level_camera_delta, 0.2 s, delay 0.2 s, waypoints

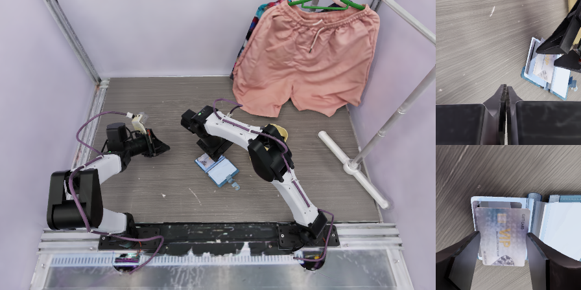R -36 917 485, 23 95 20, 66 -1 -75, 53. L -209 863 490, 68 44 59, 71 -59 -38, 0. Camera 949, -1 87 50, 100 2 0

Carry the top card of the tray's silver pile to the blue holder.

R500505500499500500498 L500500500500500501500
